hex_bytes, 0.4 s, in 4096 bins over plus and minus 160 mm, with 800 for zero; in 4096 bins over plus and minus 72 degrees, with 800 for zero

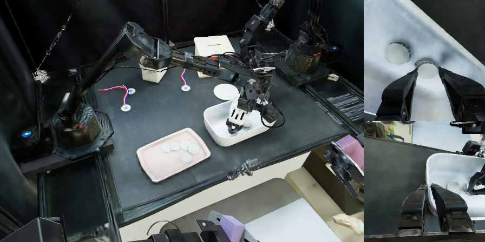R 296 608 671, 27 51 -81, -88 -20 -42, 5. L 178 657 581, -2 100 1, -42 0 -91, 36. Camera 680, 0 73 68, 100 0 0

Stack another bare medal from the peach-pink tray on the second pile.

800800800800800800FC57FC80880B800800800993
